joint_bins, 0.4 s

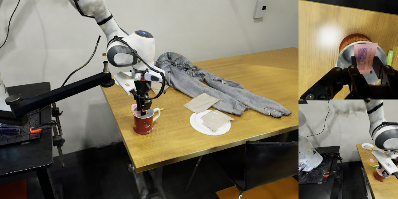R joints -9 35 -2 -118 3 152 -23, 565 -115 99, -3 0 -100, -15 99 1, 34. Camera 281 -1011 779, 28 79 -55, 95 -33 1

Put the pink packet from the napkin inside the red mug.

128 129 128 129 128 128 129 0
